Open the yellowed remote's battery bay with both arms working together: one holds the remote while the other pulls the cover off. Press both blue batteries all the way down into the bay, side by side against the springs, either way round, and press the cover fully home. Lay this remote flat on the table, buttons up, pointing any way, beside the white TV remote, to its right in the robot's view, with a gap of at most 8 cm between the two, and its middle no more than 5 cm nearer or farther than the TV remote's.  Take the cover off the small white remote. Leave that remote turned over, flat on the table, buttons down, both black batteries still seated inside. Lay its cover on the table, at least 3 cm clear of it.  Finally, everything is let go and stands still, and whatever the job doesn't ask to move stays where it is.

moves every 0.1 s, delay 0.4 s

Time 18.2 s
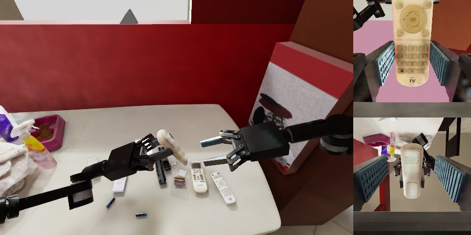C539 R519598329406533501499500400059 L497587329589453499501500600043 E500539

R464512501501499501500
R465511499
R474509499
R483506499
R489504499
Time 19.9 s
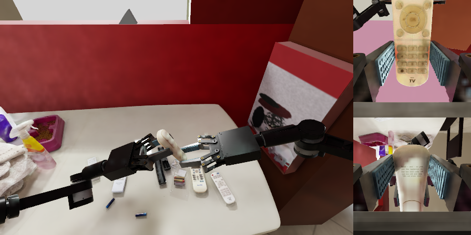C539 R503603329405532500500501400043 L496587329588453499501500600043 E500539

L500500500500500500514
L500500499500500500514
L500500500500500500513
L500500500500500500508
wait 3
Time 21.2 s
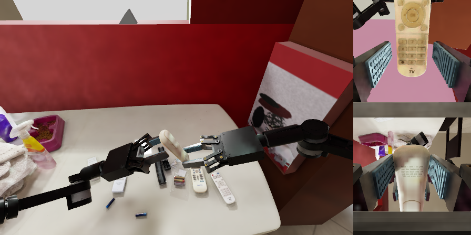C539 R509603329406533501500501400043 L490590329588453499501500600054 E500539

R496567484504495471490 L480523491499500533500
R496567484504494470490 L480522491499499533500
R496567483503494470490 L482523491500499533500
R495566482503493471490 L484525491500499533500
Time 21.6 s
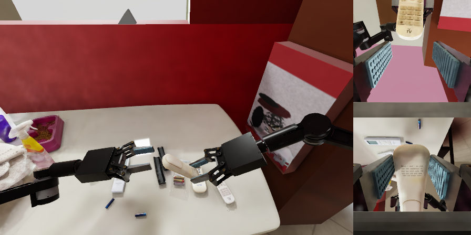C539 R512627323425566499503502400043 L481601325600491499502505600054 E500539

R495562483502494475490 L493532491500499533500
R495558485501495478490 L500538491501499533500
R496548490501497487490 L511544489501500533500
R496538494500498495490 L517549489500500533500
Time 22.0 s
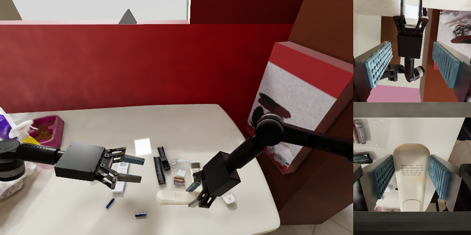C539 R511655317461592497512502401043 L474611320592539499497509600054 E500539

R499520497 L521551489501501533482
R499505499 L523552488501501532482
L523552487500501532487
L523551486500501532500
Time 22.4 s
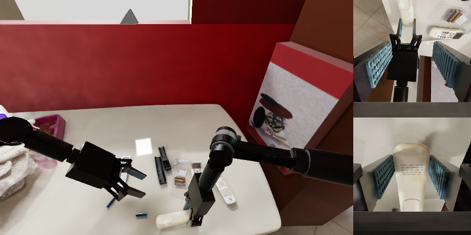C539 R511676313481598497516500401043 L477630316563578500489509599054 E500539

L521544488500501526500
L517538489500501520500
L509529493500500511500
L505521495499501503500
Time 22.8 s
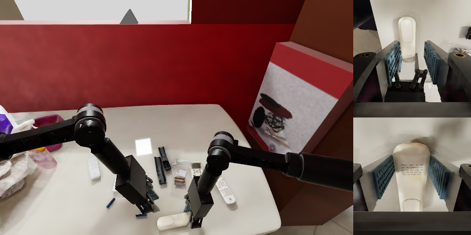C539 R511678313482598497516500401043 L485652313519598501484503599034 E500539

L501511499
L500503500
hold
hold
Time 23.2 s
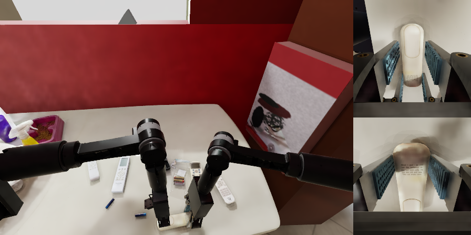C539 R511678313482598497516500401043 L489665310501600500484500599034 E500539

R500501500
R500502499
R500502500
R500502500
R500502500
R500503500
R500503500
R500502500
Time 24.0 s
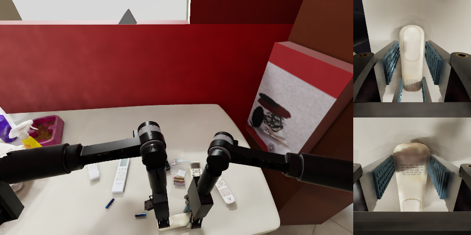C539 R511678313482598496516499401043 L489666310501600499484501599034 E500539

R500500500
hold
hold
hold
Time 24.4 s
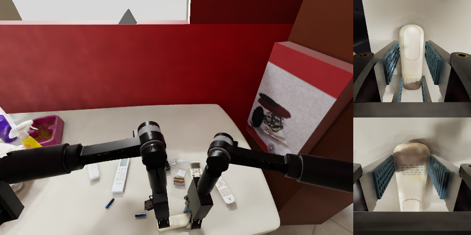C539 R511679313482598496516499401043 L489666310501600499484501599034 E500539

L501513499
L502526499
L501522499
L501513499
L501506499
L500502499
hold
